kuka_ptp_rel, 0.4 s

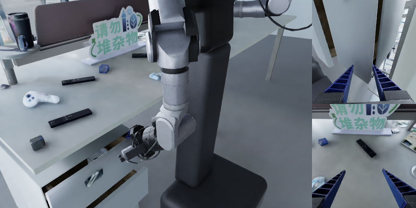R joints 47 -21 14 -144 -7 31 -87, 247 -214 378, 81 14 -57, 16 -99 -2, 103. L joints 28 31 -44 -48 42 -54 2, 38 334 139, 79 1 -62, 62 1 79, 54. Camera -506 823 754, 55 -66 -51, -76 -65 0

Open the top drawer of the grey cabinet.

L: PTP_REL {A1 0.22, A2 0.16, A3 0.01, A4 -0.48, A5 0.10, A6 0.23, A7 0.23}
L: GRIP(55.6)
